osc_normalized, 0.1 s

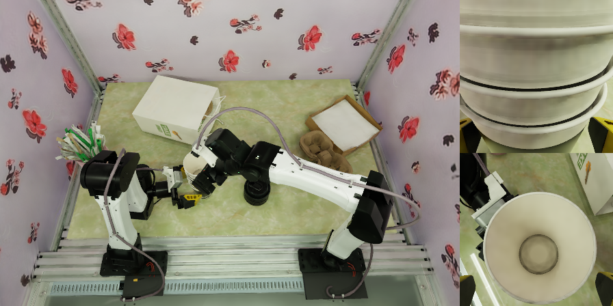R 225 71 216, 33 55 -76, 85 -52 -1, 92. L 239 116 72, 19 -98 -11, -98 -19 2, 82. Camera -168 8 965, 51 0 -86, -2 -100 0

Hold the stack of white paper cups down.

[0.000, 0.000, 0.000, 0.000, 0.000, 0.000, -1.00, -0.001, -0.002, 0.000, 0.000, 0.000, 0.000, -0.76]
